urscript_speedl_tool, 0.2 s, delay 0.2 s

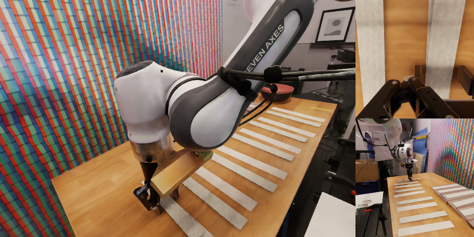R -61 384 313, 5 100 3, -73 6 -68, 49. Camera 396, -4 43 90, 100 9 0

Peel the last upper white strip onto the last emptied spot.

speedl(in_tool([-0.002, 0.000, -0.001, 0.02, -0.01, 0.00]), a=5)
rq_move(239)
